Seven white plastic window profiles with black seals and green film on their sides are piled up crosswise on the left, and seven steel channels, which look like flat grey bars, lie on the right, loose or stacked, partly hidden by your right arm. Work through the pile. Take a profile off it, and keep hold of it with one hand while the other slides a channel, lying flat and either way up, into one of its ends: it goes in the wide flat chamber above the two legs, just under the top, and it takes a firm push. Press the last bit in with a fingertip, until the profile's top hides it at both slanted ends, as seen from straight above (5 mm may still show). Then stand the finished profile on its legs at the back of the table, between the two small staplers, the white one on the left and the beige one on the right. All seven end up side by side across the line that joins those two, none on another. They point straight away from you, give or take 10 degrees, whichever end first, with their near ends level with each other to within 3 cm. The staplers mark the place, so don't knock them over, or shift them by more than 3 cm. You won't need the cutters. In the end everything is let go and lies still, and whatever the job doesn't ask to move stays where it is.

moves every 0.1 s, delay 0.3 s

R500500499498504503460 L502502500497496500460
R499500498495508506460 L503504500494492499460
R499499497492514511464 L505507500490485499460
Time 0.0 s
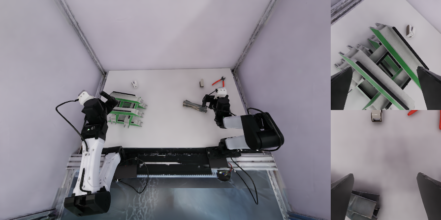C560 R571690379500531595600503499094 L409651348462536585576460551093

R498494499491519515490 L503503499488479499472
R499490501490523517493 L500499497487472499477
R501494499488526518500 L497498494486468500489
R503499495486528519500 L495501491485465500500
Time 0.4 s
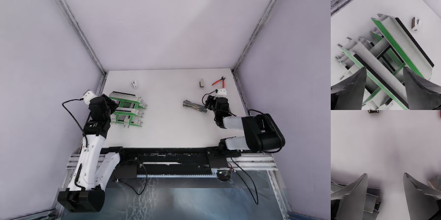C560 R571692378503537593600507493050 L413656349460545580575465557045

R503502492485528519500 L496503488484465501500
R504501491484528519500 L495505485484465502500
R503500491485528518500 L496502483485467503500
R502500490485528518500 L495500483486470504500
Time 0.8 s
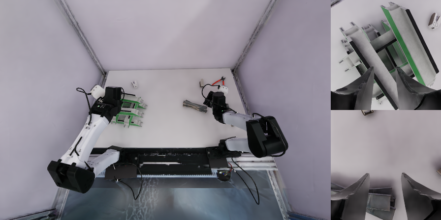C560 R570690378514548587594522472046 L417658351446559560560477577028

R501504488484528517500 L496499483487473504500
R501506487483528517500 L495498483490477505500
R501504487483528517500 L495497484492481505500
R501502487483528517500 L494499485494484504500
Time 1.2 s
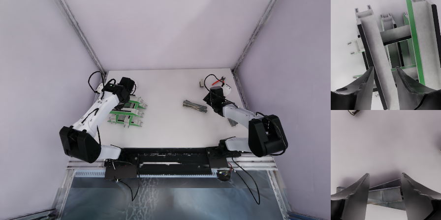C560 R569688378523562575579533449046 L420662351434569531535492593028

R501502487483527517500 L494501487496486504500
R500502486483527518500 L495499489498490503500
R501503486483527518500 L496496491499493503500
R500502485483527518500 L496493493499496502500
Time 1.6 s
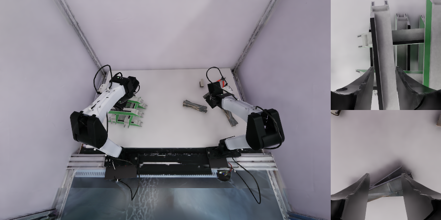C560 R568689376527576559559536427046 L420665350429569513518500598028

R499501486483527519500 L496492493498498502500
R498500486483526519500 L497493494498498502500
R498500486483526519500 L497493494498499502500
R497499485482526519500 L497493495498499502500
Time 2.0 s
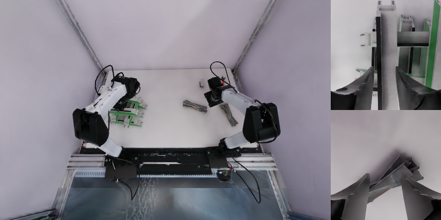C560 R567689374524588542534533412046 L420666349428568509512499599028

R495499485482526519500 L497496496
R495498485482526518500 L498497497
R494498485482525518500 L498499499
R495498486483523517500
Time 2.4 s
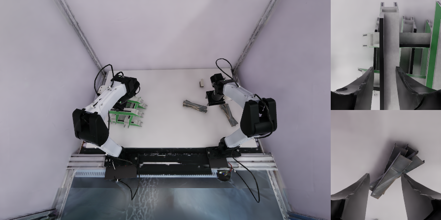C560 R567689373513596523504523403046 L419664348427568507510501599028

R495498487484522516500
R496506488487517512500
R496512490490512508500
R498511491492508505500
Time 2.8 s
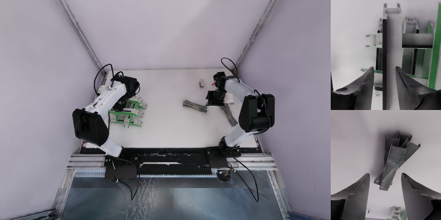C560 R565689371500600509480509402046 L419664347427568506510502599028

R500509491493505503500
R501506491494504501500
R502504492495503500500
R502504492495503500500
